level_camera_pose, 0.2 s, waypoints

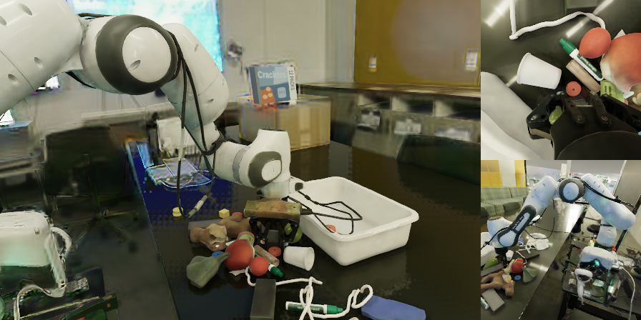R 64 512 784, -2 100 0, -97 -2 24, 43. Camera 528, -2 30 95, 100 7 0
R516628446498600500403498524043

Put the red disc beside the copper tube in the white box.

R517628446500600500403500524042
